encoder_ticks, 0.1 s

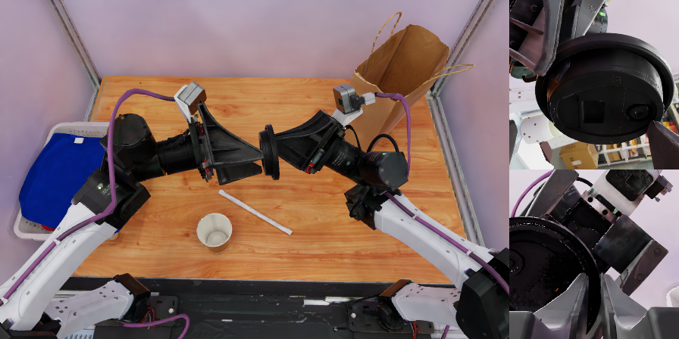R joints 35 71 48 62 -36 66, 206 -7 440, 17 84 51, 82 17 -55, 11. L joints -35 58 68 -6 40 -75, 165 22 444, 26 -97 4, -28 -3 96, 86. Camera -162 11 959, 51 2 -86, 2 -100 0
2450,2859,2595,2758,1633,2798,11,1646,2711,2816,1979,2502,1189,86

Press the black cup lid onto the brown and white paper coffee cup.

2451,2861,2598,2751,1629,2794,0,1624,2731,2840,1998,2462,1199,86
